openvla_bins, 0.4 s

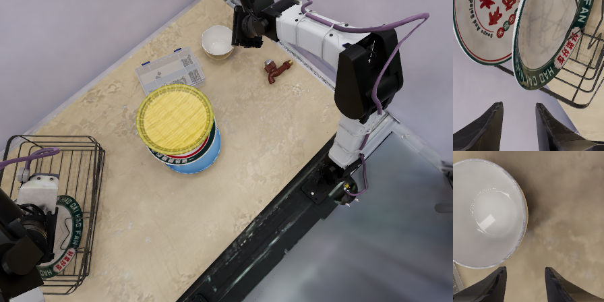R 42 -341 768, -24 -36 90, 97 -1 25, 35. L -398 193 489, -59 11 80, 81 10 58, 29. Camera 767, -1 -24 -97

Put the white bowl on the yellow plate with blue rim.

127 125 131 130 131 129 103 128 128 128 128 128 128 82
